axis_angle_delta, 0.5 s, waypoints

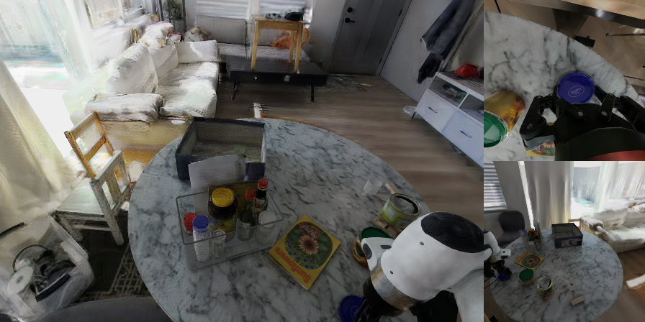R 324 53 3, 0 0 -100, -17 99 0, 89. Camera 361 420 600, 59 -51 -63, -61 -79 7

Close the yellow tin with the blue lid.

position: 0.2 0.0 0.2; rotation: 0.06 -1.00 0.01 0.1; gripper: 4.9
